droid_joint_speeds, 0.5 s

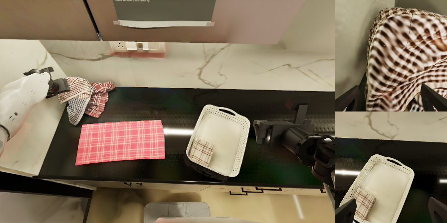R joints 25 -38 -2 149 -77 -55 -60, 380 -256 403, 74 0 -67, 1 -100 1, 89. L joints 47 51 -60 -44 88 43 -13, 706 630 149, 39 15 -91, 37 -93 1, 74. Torso joints -64. Base. Head 0 60. Camera 163 61 867, 50 0 -87, -1 -100 -1

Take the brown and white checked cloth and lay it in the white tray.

[0.00, 0.00, 0.00, 0.00, 0.00, 0.00, 0.00, 0.01, 0.03, -0.02, -0.10, 0.04, 0.04, -0.05, 0.03, 0.61, 0.000, 0.000, 0.000, 0.000, 0.00, 0.00]
